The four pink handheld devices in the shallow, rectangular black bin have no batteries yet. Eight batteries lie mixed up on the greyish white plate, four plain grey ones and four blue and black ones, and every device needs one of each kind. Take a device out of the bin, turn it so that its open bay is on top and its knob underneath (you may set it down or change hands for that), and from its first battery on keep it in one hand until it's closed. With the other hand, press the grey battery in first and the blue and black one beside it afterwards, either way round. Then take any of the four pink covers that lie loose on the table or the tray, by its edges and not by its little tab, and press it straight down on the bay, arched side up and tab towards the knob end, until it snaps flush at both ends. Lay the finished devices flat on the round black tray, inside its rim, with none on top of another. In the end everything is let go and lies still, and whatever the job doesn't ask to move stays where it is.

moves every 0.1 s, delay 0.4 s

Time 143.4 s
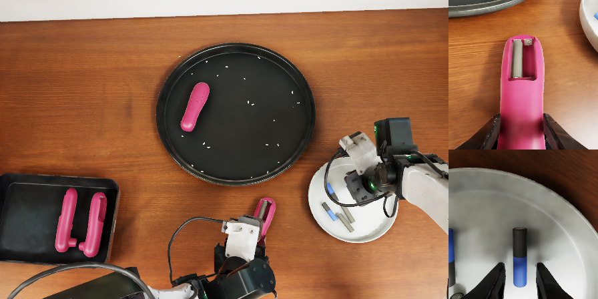C568 R563730322487597521588502548023 L509727294536565567593477472030

hold
R500500501500500500476
R500500502500500500476
R499500501500500500491
R499500501500500501491
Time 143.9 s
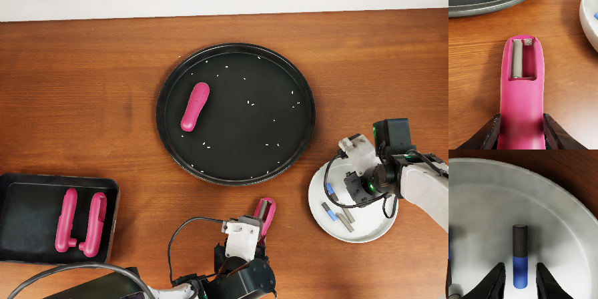C568 R564730322488597520588502548023 L509727294536565567593477472030

R499500501500500501491
R494478505502505504491
R490456509504511506491
R478448508503522512491 L500501499504508508490
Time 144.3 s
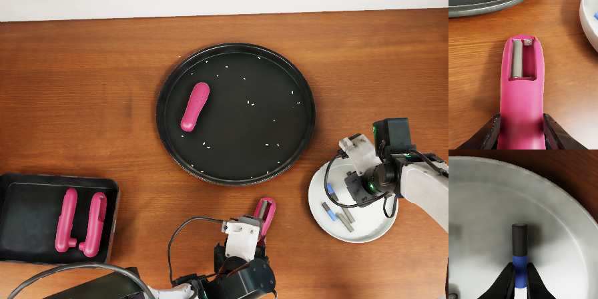C568 R564730322489597519588501548009 L509727294536565567593477472030

R466445508504532517491 L500501499508515516490
R450460493496540522491 L500502499512523524490
R442473478488546525491 L498502500515527529490
R438480471483549525491 L497502499515526529490
R437483469480551524491 L495503500515524528490
